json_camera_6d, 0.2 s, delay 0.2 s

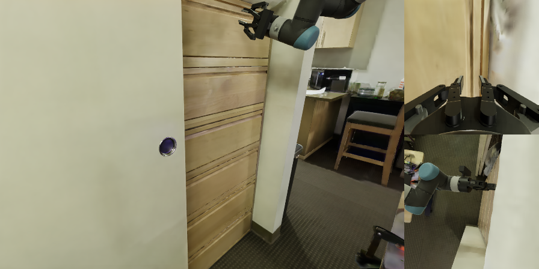R 173 -483 800, -63 -57 52, 24 -79 -57, 32. Camera 734, 1 -94 -35
{"arm": {"position": [0.173, -0.483, 0.800], "rotation": [-0.737, 0.235, -0.634, 0.240, -0.786, -0.570], "gripper": 0.032}}

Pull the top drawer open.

{"arm": {"position": [0.165, -0.507, 0.799], "rotation": [-0.737, 0.234, -0.635, 0.240, -0.787, -0.568], "gripper": 0.031}}
